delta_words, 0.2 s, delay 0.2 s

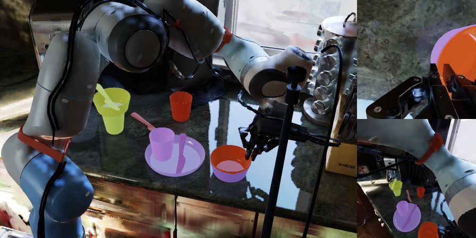R 211 826 962, -26 96 -1, -96 -26 -5, 14. Camera 889, 0 59 81, 100 0 0

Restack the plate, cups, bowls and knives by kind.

R left 12 up 26 away 10 tipaway 0 close 1
